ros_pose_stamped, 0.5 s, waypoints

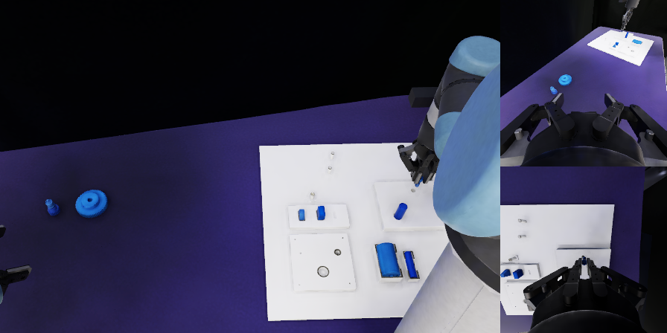R 453 -365 74, -1 0 -100, -17 -99 0, 11. L 398 364 138, 39 -66 -64, -86 -50 0, 85. Camera 7 61 803, 58 -11 -81, -19 -98 0
right_pose: {position: {x: 0.4527, y: -0.3650, z: 0.0736}, orientation: {x: 0.997, y: -0.083, z: -0.004, w: 0.001}}
right_gripper: {position: 0.0114}
left_pose: {position: {x: 0.3976, y: 0.3642, z: 0.1384}, orientation: {x: 0.786, y: -0.451, z: 0.367, w: 0.210}}
left_gripper: {position: 0.0848}

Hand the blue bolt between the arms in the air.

right_pose: {position: {x: 0.4731, y: -0.3385, z: 0.0736}, orientation: {x: 0.996, y: -0.084, z: -0.002, w: 0.002}}
right_gripper: {position: 0.0012}
left_pose: {position: {x: 0.3971, y: 0.3640, z: 0.1377}, orientation: {x: 0.785, y: -0.452, z: 0.367, w: 0.211}}
left_gripper: {position: 0.0849}
